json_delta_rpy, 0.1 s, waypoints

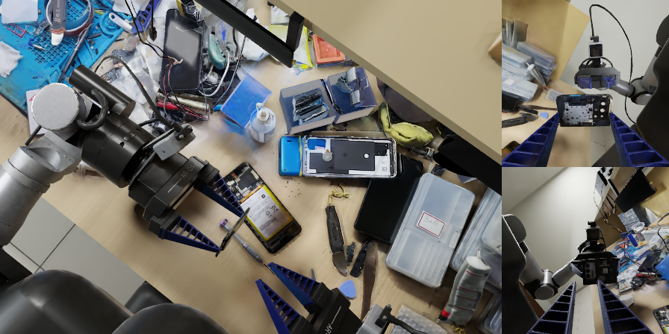R 196 -18 255, 14 96 23, 84 1 -55, 31. L 212 65 232, 5 -100 4, -86 -2 52, 67. Camera 191 9 987, 14 11 -98, 61 -79 0

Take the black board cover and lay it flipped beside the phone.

{"right": {"position": {"x": -0.9, "y": -12.0, "z": -5.0}, "rotation": {"roll": -0.3, "pitch": 0.1, "yaw": -0.1}, "grip": 0.31}, "left": {"position": {"x": 0.0, "y": 3.9, "z": -4.2}, "rotation": {"roll": 2.8, "pitch": -1.2, "yaw": -1.2}, "grip": 0.59}}
